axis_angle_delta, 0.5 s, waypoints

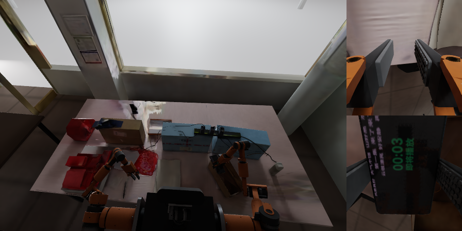R 443 -309 199, -3 19 -98, 35 -92 -19, 69. L 335 343 145, -21 -30 -93, 7 -95 29, 28. Camera -95 13 1419, 66 4 -75, 6 -100 -1

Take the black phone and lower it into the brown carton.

right position: -0.2 -7.7 -2.6; rotation: -0.88 -0.18 0.44 11.9; gripper: 5.0
left position: -8.5 10.8 -6.8; rotation: 0.98 0.14 0.11 11.7; gripper: 3.4
